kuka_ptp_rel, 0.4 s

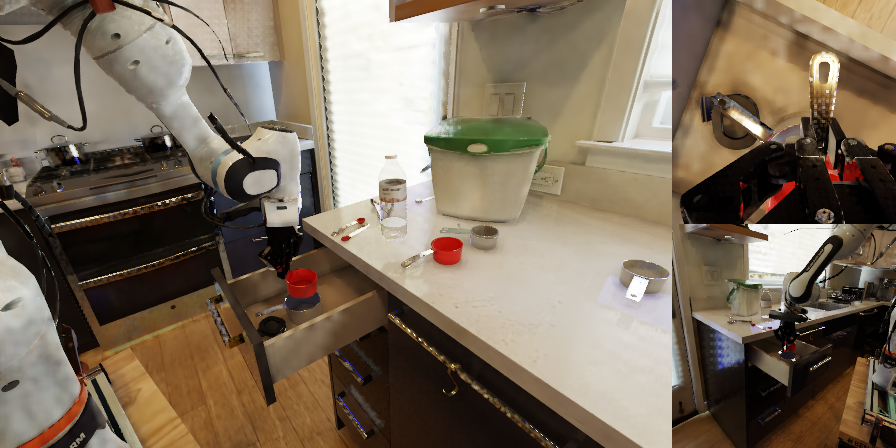R joints 10 6 1 -142 16 149 77, 460 107 -50, -3 15 -99, 99 16 -1, 14. Camera 80 -479 372, 64 65 -41, 69 -72 -8

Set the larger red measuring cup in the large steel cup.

PTP_REL {A1 -0.06, A2 3.63, A3 0.47, A4 0.27, A5 2.27, A6 3.21, A7 -2.10}
GRIP(0.0)
